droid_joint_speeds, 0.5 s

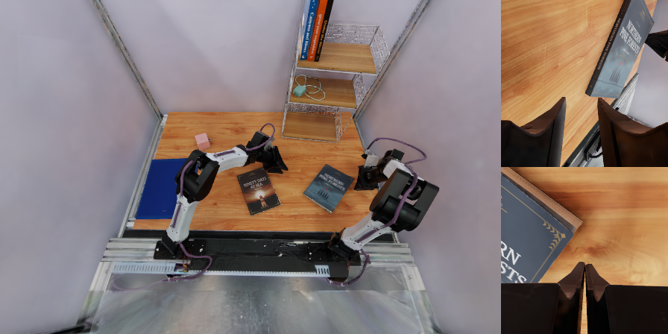R joints -35 99 60 -38 -16 -26, 277 -464 28, 34 9 -94, -9 -99 -13, 0. L joints -39 128 90 -8 32 -55, 348 -123 66, 13 -79 -60, -1 -61 79, 27. Camera -114 11 864, 51 2 -86, 2 -100 -1

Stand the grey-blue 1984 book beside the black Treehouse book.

[0.28, -0.03, -0.05, 0.08, 0.06, 0.29, 1.00, 0.00, 0.00, 0.00, 0.00, 0.00, 0.00, 0.67]
